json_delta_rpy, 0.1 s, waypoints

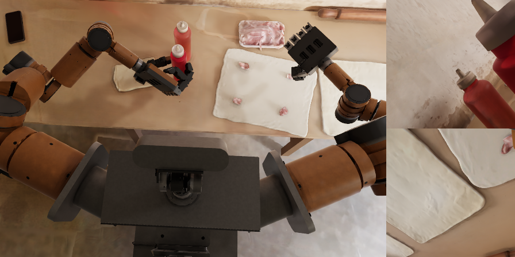R 491 -429 131, 13 -38 -92, -99 -1 -14, 60, tips -95 -71 151, -110 -133 154, -87 -153 151, -38 -90 42, -19 -109 35. L 428 52 172, 90 -40 -15, -41 -91 2, 35, tips -94 74 149, -113 133 141, -75 134 142, -37 90 43, -19 109 35. Camera -147 -21 1189, 30 1 -95, 5 -100 1

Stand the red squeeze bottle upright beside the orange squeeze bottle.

{"right": {"position": {"x": -0.7, "y": 0.3, "z": 0.1}, "rotation": {"roll": -0.2, "pitch": 0.2, "yaw": -0.6}, "thumb": {"thumb_x": 0.1, "thumb_y": -0.3, "thumb_z": -0.3}, "index": {"index_x": 0.5, "index_y": 0.6, "index_z": 0.0}, "middle": {"middle_x": 0.7, "middle_y": 0.8, "middle_z": 0.0}, "ring": {"ring_x": 0.0, "ring_y": -0.2, "ring_z": 0.5}, "little": {"little_x": -0.4, "little_y": -0.4, "little_z": -0.5}}, "left": {"position": {"x": -0.8, "y": -0.7, "z": -18.3}, "rotation": {"roll": 0.0, "pitch": 0.2, "yaw": 0.0}, "grip": 0.22, "index": {"index_x": 0.5, "index_y": -0.1, "index_z": 1.3}, "middle": {"middle_x": 0.0, "middle_y": 0.0, "middle_z": -0.1}, "ring": {"ring_x": -0.7, "ring_y": 0.5, "ring_z": -1.1}, "little": {"little_x": -0.2, "little_y": 0.2, "little_z": -0.1}}}
